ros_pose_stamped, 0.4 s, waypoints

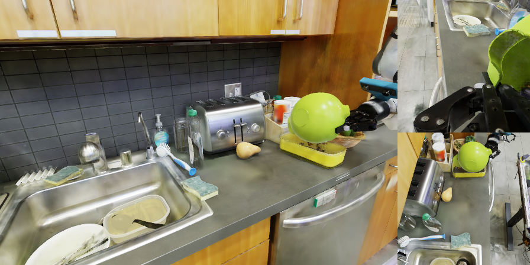R 359 -113 155, 22 91 -34, 97 -20 10, 5. Camera -4 573 403, 85 -41 -34, -45 -89 -6
pose: {position: {x: 0.3594, y: -0.1133, z: 0.1551}, orientation: {x: -0.616, y: -0.538, z: -0.472, w: 0.331}}
gripper: {position: 0.0048}

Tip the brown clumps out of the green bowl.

pose: {position: {x: 0.3685, y: -0.1328, z: 0.1669}, orientation: {x: -0.562, y: -0.483, z: -0.562, w: 0.368}}
gripper: {position: 0.0002}
